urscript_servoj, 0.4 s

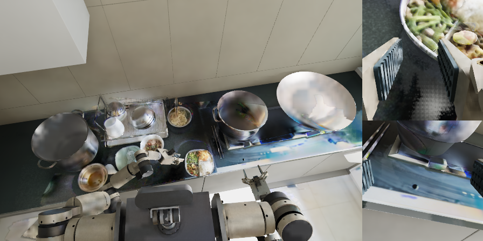R joints 47 -94 79 118 -54 -9 -152, 294 -445 125, 94 2 -34, 12 -95 28, 76. L joints -113 -113 152 -89 -13 80 -14, 399 -52 103, 20 -61 -77, -85 -50 17, 31. Camera -105 -50 1325, 53 -2 -85, -8 -100 -2
servoj([0.8276, -1.6332, 1.3852, 2.0664, -0.9425, -0.1540, -2.6508]) # right
rq_move(0) # right
servoj([-1.9682, -1.9711, 2.6539, -1.5620, -0.2194, 1.3908, -0.2382]) # left
rq_move(151) # left

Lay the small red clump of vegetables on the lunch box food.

servoj([-2.0935, -2.0216, 2.5892, -1.4595, -0.1055, 1.6333, -0.6518]) # left
rq_move(157) # left
